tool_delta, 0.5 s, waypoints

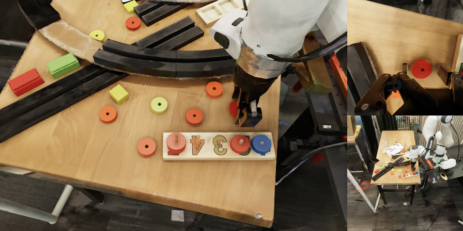R 137 531 289, 0 100 0, 0 0 -100, 54. Camera 544, 0 89 46, 100 0 0

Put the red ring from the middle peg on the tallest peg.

R501500498500500500501
